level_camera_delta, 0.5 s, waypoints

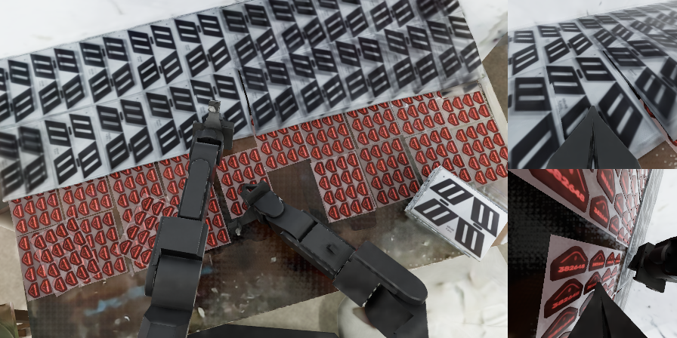R -19 1362 346, -49 63 61, -41 -78 47, 0. L -91 1356 534, 14 58 80, 99 0 -17, 0. Camera 1373, 0 96 28, 100 0 0

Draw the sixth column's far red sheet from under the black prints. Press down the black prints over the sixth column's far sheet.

R518511424497498499500 L499500499500500500500
